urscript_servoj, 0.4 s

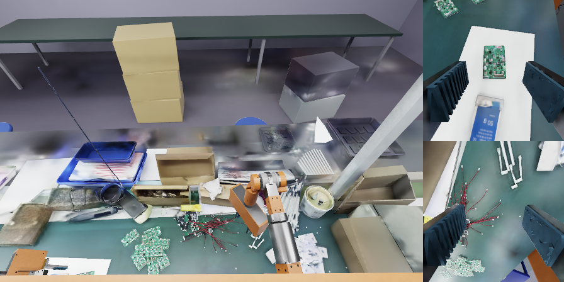R joints 112 -109 -93 -81 -17 105 66, 368 -125 170, 0 0 -100, -87 -50 0, 58. L joints -62 -41 92 -78 -102 63 117, 206 554 78, 11 -65 -75, -99 -16 -1, 55. Torso joints 359. Base. Camera 60 -1 954, 69 0 -73, -1 -100 0
servoj([1.9588, -1.9072, -1.6224, -1.4133, -0.3012, 1.8286, 1.1514]) # right
rq_move(88) # right
servoj([-1.0895, -0.7216, 1.6081, -1.3628, -1.7772, 1.1022, 2.0374]) # left
rq_move(94) # left
set_torso([0.359])
set_base([0.000, 0.000, 0.0000])

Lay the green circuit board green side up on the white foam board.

rq_move(87) # right
servoj([-1.0119, -0.6708, 1.5023, -1.4212, -1.8043, 1.1563, 2.0124]) # left
rq_move(93) # left
set_base([0.000, 0.000, 0.0002])
